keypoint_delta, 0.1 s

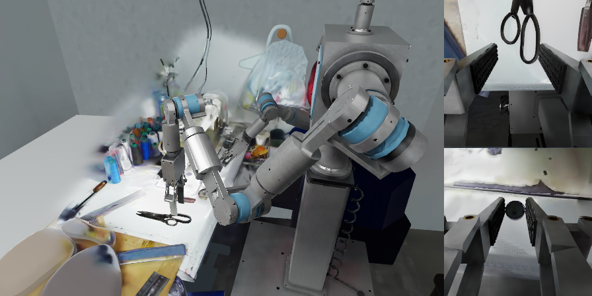R -34 733 1040, -60 79 11, 19 1 98, 25. L -152 671 734, -3 100 4, 27 -3 96, 49. Camera 754, 0 52 86, 100 1 0

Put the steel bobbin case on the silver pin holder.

R500485500505501524495500475 L498499501497500496499500505
